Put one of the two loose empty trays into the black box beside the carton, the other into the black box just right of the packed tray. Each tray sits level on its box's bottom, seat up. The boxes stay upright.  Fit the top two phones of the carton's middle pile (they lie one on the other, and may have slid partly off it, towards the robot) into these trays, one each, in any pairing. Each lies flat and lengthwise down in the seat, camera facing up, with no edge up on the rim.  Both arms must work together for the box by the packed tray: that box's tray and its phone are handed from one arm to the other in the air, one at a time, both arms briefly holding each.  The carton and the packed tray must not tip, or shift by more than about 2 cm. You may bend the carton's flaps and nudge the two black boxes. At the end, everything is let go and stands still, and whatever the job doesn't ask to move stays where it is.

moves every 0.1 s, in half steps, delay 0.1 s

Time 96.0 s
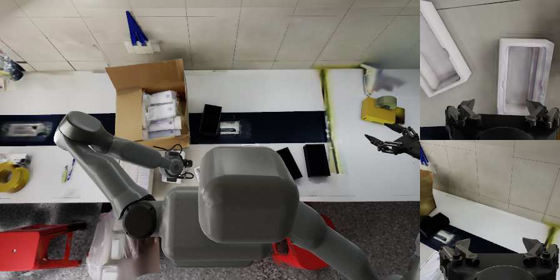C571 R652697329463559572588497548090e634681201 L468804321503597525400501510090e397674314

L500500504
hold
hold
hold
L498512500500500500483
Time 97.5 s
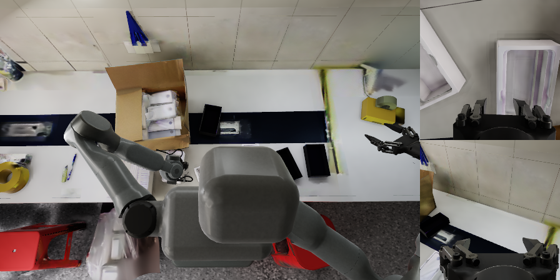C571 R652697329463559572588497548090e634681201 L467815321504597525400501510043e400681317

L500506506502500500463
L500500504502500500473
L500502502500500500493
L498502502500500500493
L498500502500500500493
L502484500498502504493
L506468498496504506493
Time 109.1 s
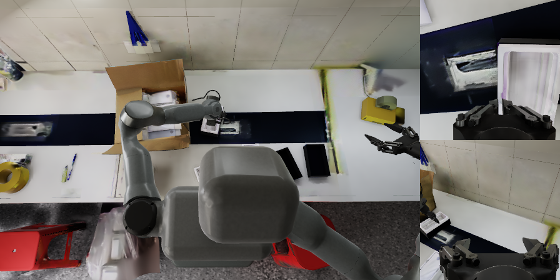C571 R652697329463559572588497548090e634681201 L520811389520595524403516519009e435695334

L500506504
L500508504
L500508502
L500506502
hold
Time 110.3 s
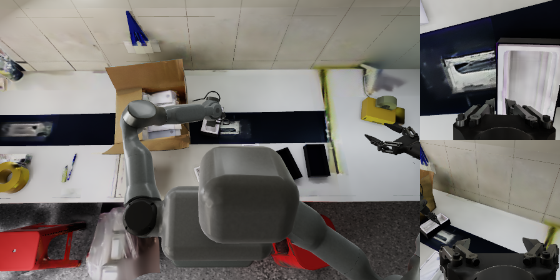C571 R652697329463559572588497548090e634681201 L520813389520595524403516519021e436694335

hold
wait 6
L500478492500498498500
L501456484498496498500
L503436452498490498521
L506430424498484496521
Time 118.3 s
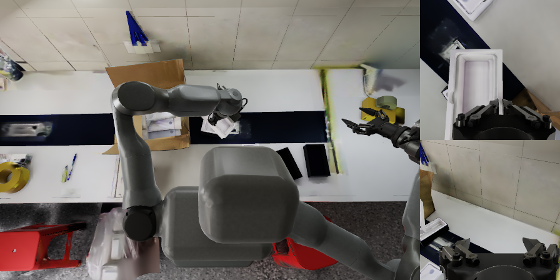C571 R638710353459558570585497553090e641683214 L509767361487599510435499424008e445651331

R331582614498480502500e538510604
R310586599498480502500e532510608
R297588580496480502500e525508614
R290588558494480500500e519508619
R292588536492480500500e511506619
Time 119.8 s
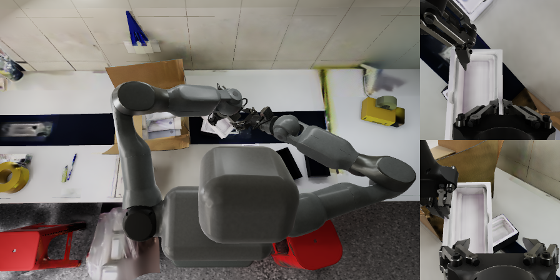C571 R534762371447570547566499575090e645685280 L509767361487599510435499424008e445651331

R494502496
hold
hold
hold
R485502509500500502473
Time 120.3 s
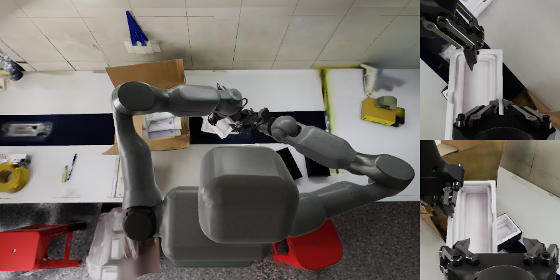C571 R533763370447570547565499576090e645685282 L509767361487599510435499424008e445651331

R475506519500500502473
R475512521500500500480
R481510515500500498495
R485510511500500500470
R489510511500500500470
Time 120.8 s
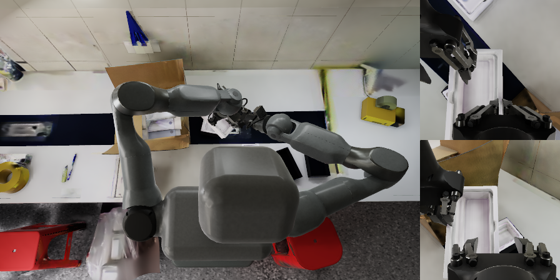C571 R528764373446570547565499576060e642685288 L509767361487599510435499424008e445651331

R493512510498500500478e491486521
R494510508498500500493e491484521
R495508510
R493506510
R493508510
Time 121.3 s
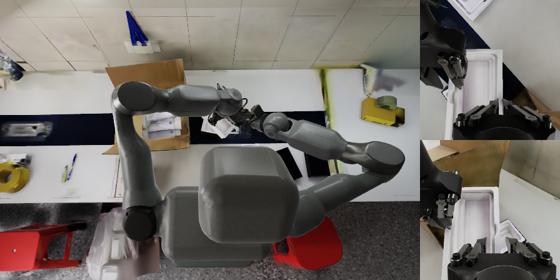C571 R526766375446570547565500576034e640684292 L509767361487599510435499424008e445651331

R498506506500500500466
R502504502500500500466
R502504500500500500477
R502504500500500500492
R502504500500500500493
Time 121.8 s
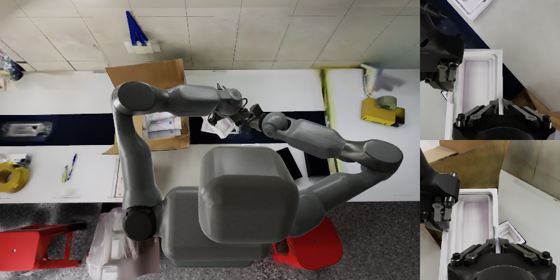C571 R525766376446570547565499576008e640684293 L509767361486599510435499424008e445651331

R502504498498500500493
R502504498
hold
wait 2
L500500502500500500521
L500500502500500500521
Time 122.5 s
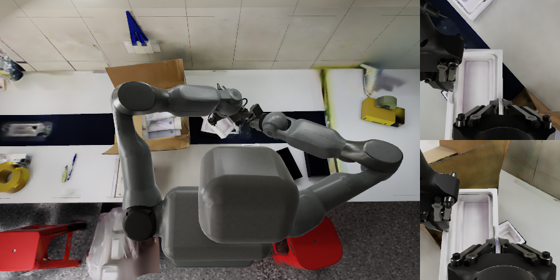C571 R525766376446570547565500576008e640684293 L509767361486599510435499424009e445651331

L500498500500500500518
R500496504 L500500498500500500505
R500496504
R498496504
R498496502
R498496502 L498476498498498498500
L498452498
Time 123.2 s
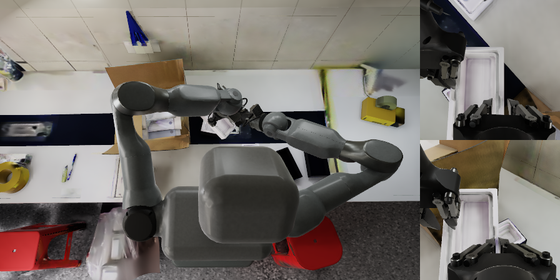C571 R525767375446570546565500576008e640684293 L509766361487599509436499424028e441651329

L467434520495486488540
L434434536491476477540
L413432551490470473540
L421432547489472475524e407482452
L421432549489470475512e423480453
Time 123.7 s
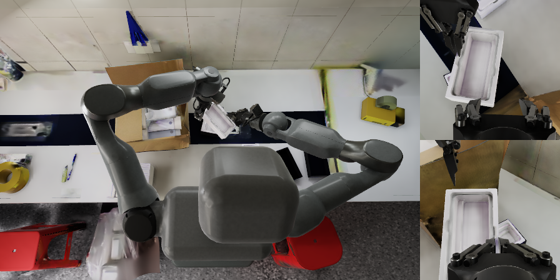C571 R525767376446570546565500576008e640684293 L497751367501600501448501414072e425648323

L417434551489470475500
L415436551489470475500
L419434551489470475500
L450458535495482486500e473494478
L481484517500494494500e497488490
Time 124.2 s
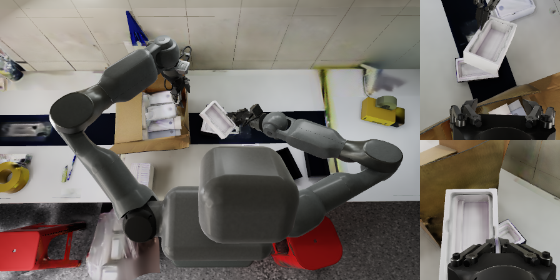C571 R525767376446570546565500576008e640684293 L477734379523597494472501404080e409647314

hold
hold
hold
hold
L483528519498494496500e496516506
L434602560497476486500e479558517
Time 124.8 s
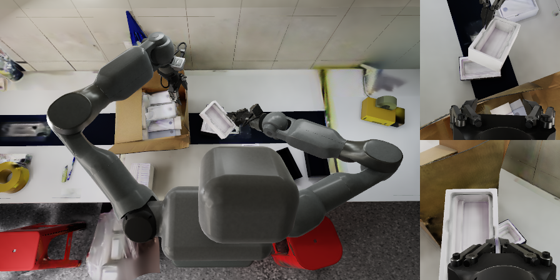C571 R525767376446570546565500576008e640684293 L477735380524597494472501404080e408647313

L356696590493456480500e459608520
L378650557493466490500e469580512
L351668539494464496500e470586504
L335680540502460494500e468594500
L351650505496468500500e472572494
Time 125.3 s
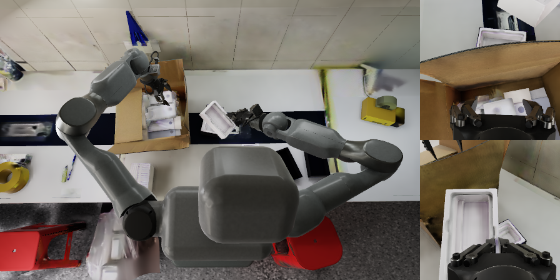C571 R525767376446570546565500576008e640684293 L450771396537593501499502400080e402664316

L408582495498482502500e484538493
L475520513504494498500e498512500
L476518499
L496502502
hold
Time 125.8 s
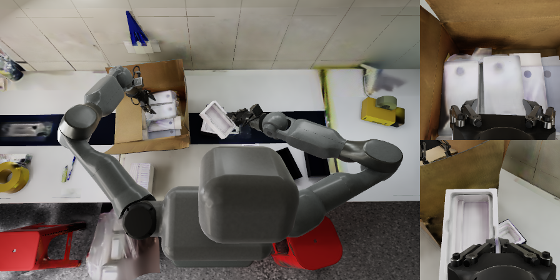C571 R525767376446570546565500576008e640684293 L433788396536593504511500401080e398674315

hold
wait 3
R506504496500502500492e504504492
R523514481496506504492e516516469
R550530463489512509492e532530432
R581546445483518511492e542534396
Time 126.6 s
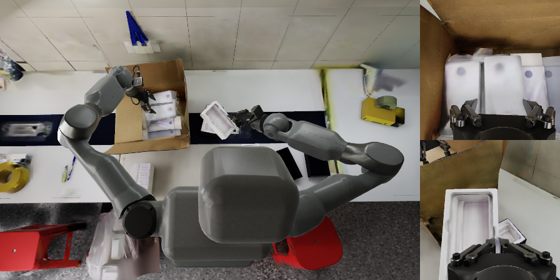C571 R527768374445570547567502574008e641685288 L433788396536593505511501401080e398674315

R612556429481522509492e544524368
R635558414480524505492e539502350
R650556405480526499492e527474343
R654548401482524493492e515448353
R646538398483520487492e502430370
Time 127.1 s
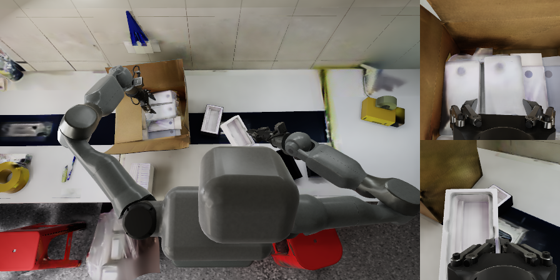C571 R554778355450573546578515561008e649686259 L433788396536593505511501401080e398674315

R630530406485516483492e492422397
R601520420487510485492e486428427
R563512446491506489492e489450457
R531506476496504494492e495478482
R509504490
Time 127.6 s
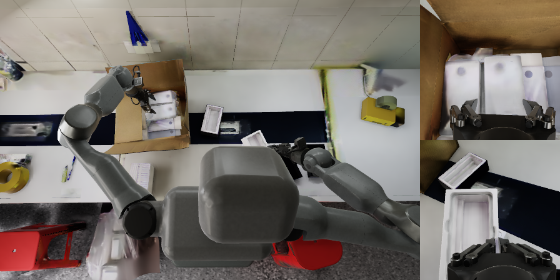C571 R578783339462582543585513552008e648673239 L433788396536593505511501401080e398674315

R504504494
R502502498
R502502498
R502502498
R502502498
hold
R556528467492506494492e493474482
R675574384479520475492e471412452
R776592304469530456492e445354441
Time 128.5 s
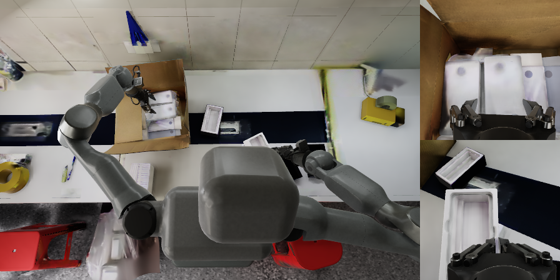C571 R585786334466584542586511549008e647669237 L433788396536593505511501401080e398674315

R697558347476522467492e458394465
R631522388481514477492e467424486
R557506447493504490492e482464497
R534504470494502494492
R506500494
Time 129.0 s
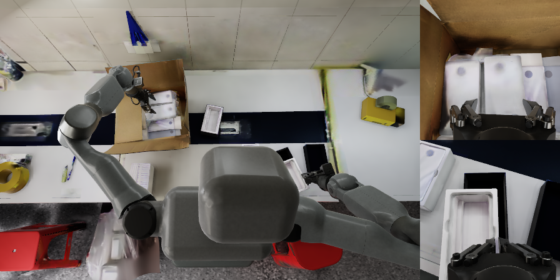C571 R621796306490594532593498537008e639649230 L433788396536593505511501401080e398674315

hold
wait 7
R504502508e504504508
R510510527492498502492e514516529
R511516551484496507492e527534554
R501514578483496511492e534550570
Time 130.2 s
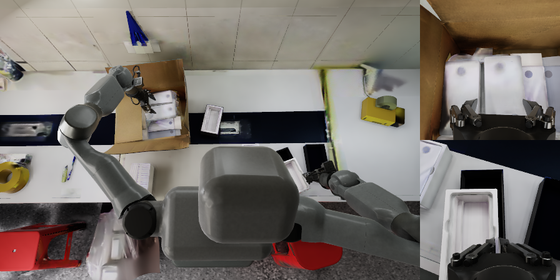C571 R623797310488596525593502538008e641652234 L433788396536593505511501401080e398674315

R487508589485498515492e532558570
R473504581489502517492e527556558
R477502557493504514492e516542537
R484502525498502506492e507520518
R494502506
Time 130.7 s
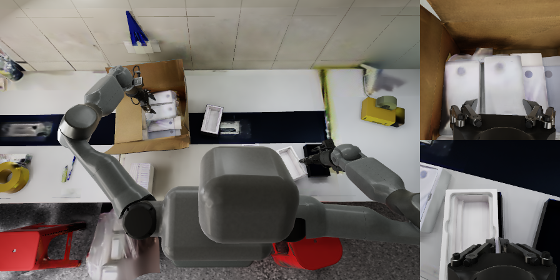C571 R620798325478596517592515536008e646661245 L433788396536593505511501401080e398674315

R496502500
R496502500
R496502500
R496502500
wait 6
R500504500
R500508500
R500512500
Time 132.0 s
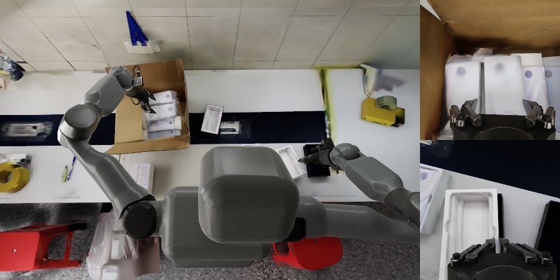C571 R620799325478596517592515536008e647662246 L433788396536593505511501401080e398674315

R504510500
R506510500e499496516
R506512502e499494520
R508514498
R508510498
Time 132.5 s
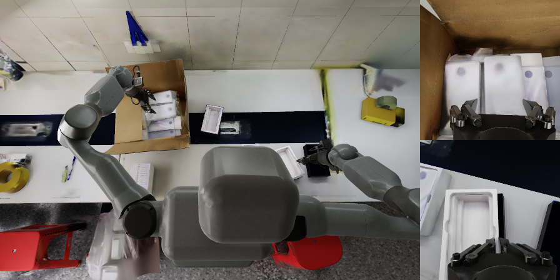C571 R619802325478596517592515536008e647662249 L433788396536593505511501401080e398674315

R504508504504500502492
R501508510508500502492
R504512504506502502492
R506512502508502500492e498490508
R510510501512502501492e496486508
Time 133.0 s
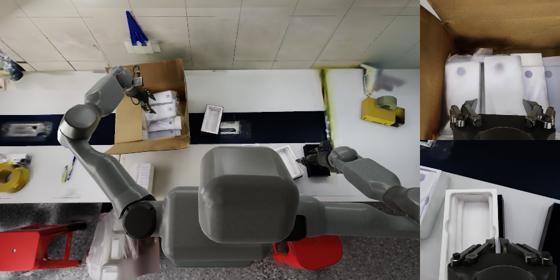C571 R619803327476594522592515536008e647662250 L433788396536593505511501401080e398674315

R510508495508502498492
R508508492507502484492
R502504498510500473492
R490504493507498482492
R488508493502498492492
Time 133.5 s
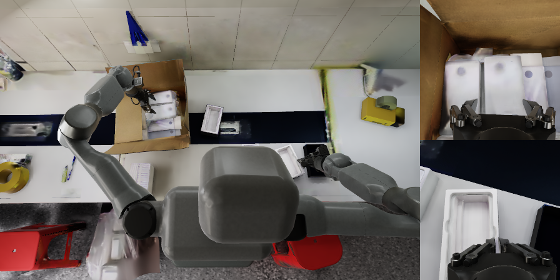C571 R620805327487594531593501536008e647660250 L433788396536593505511501401080e398674315

R500512496502500494492
R496510498
R496510496
R500510498
R500514500
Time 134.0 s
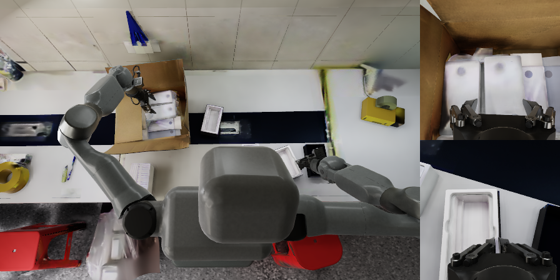C571 R620807327490594532593498536008e647662251 L433788396536593505511501401080e398674315

R504510500
R504510500
R506512500
R504514500
R504510500
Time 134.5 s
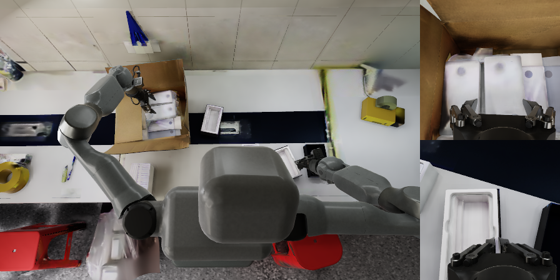C571 R619810327489594532593498536008e647664251 L433788396536593505511501401080e398674315

R504504500
R506502500
R506502500
R506502500
R504500500
hold
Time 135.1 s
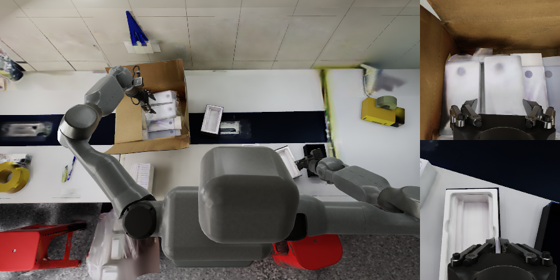C571 R620811327490594532593498536008e648665252 L433788396536593505511501401080e398674315

hold
hold
R502500500500500500516
R502500500500500500516
R502500500500500500514
R500500500500500500505
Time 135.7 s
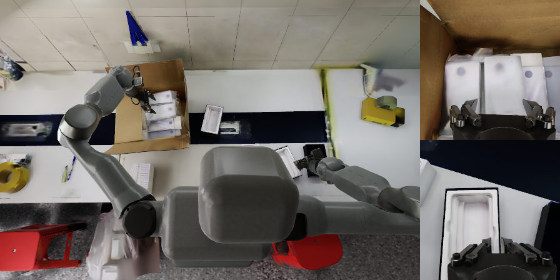C571 R620811327490594532593498536020e648664252 L433788396536593505511501401080e398674315

hold
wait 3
R500480500
R500460500
R498426504500500500540
R500404506500500498540
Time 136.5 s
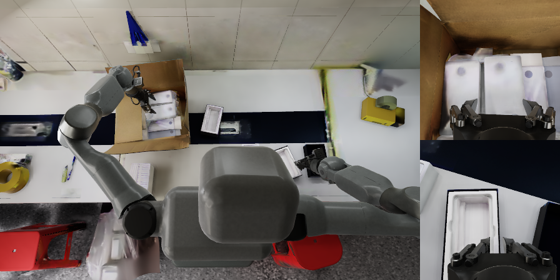C571 R620806326489594531593499536028e647661250 L433788396536593505511501401080e398674315

R502432508502498498540
R502472506502498498537
R498496500500500500525
R496498500500500500514
R498498502
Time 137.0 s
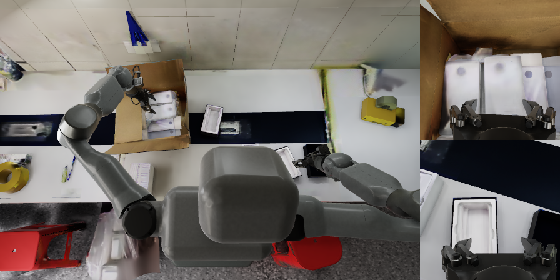C571 R620796326490594532593497536086e644652247 L433788396536593505511501401080e398674315

R496498502
R498498502
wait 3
L504510498
L508520494500498500500
L512528493500496500500
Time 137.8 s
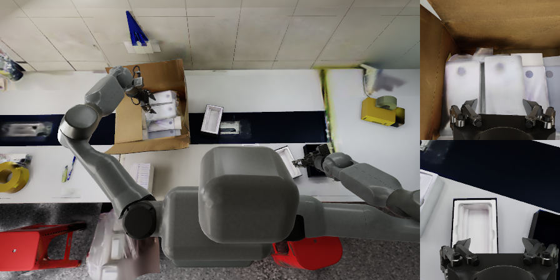C571 R620796327490594532593497536088e644652247 L433790396536593506512501401080e398674315

L513526491
L513526491498496500500
L510528493
L512530493
L508520494
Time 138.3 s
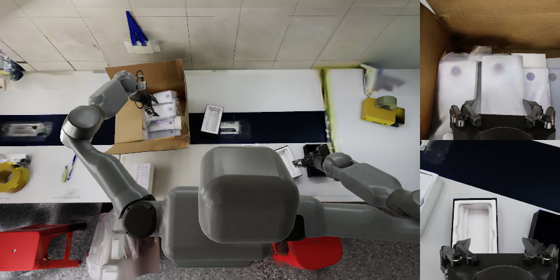C571 R620796327490594532593497536088e644652247 L436797395536593506515501401080e399677316

L504516498
L502518500
L500514500500498500480
L500504500500498500480
L500498502500498500485
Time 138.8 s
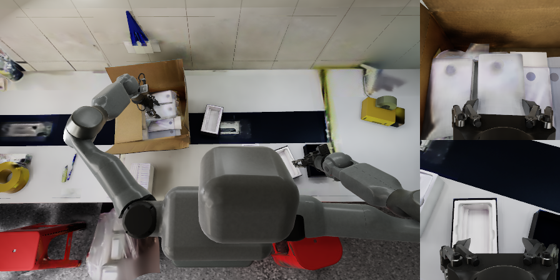C571 R620796327490594532593497536088e644652247 L436800394536593506515501401074e399679317

L500498500500500500489
L500498500500500500489
L500498500500500500489
L500480500
L500460500
L500426500500502500490
L502406496498504500490
